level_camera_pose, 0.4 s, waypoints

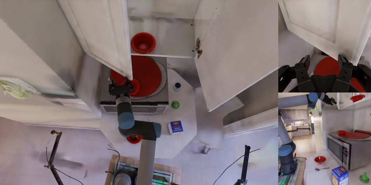R -110 885 422, -18 34 92, 98 0 19, 60. Camera 1596, 0 93 36, 100 0 0
R473721356482534592598500519060

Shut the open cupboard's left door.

R476721361478534591597500524060
